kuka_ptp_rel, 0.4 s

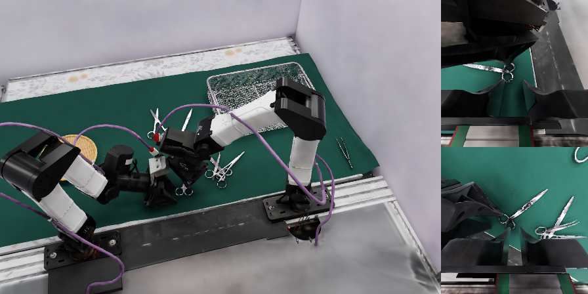R joints 69 93 53 -28 13 30, 134 -9 38, 35 26 -90, 60 -80 0, 21. L joints -43 85 9 41 47 23, 114 42 20, -8 -92 -39, -100 6 6, 46. Camera -510 49 1008, 60 -14 -78, -23 -97 0

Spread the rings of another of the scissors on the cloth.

R: PTP_REL {A1 0.01, A2 1.04, A3 -1.21, A4 2.37, A5 -0.14, A6 -0.54}
R: GRIP(21.6)
L: PTP_REL {A1 -0.28, A2 4.75, A3 -0.55, A4 5.30, A5 -0.23, A6 0.04}
L: GRIP(46.2)
